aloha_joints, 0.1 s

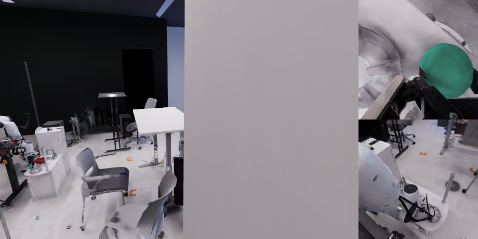R joints -10 81 1 -90 -23 168 -31, 530 -61 26, -5 -5 -100, -68 73 0, 57. Camera 1980 -2633 1281, 22 94 -26, 97 -23 0
[-0.178, 1.420, 0.025, -1.566, -0.401, 2.933, -0.533, 0.65]

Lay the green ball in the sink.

[-0.178, 1.421, 0.025, -1.566, -0.401, 2.936, -0.533, 0.20]
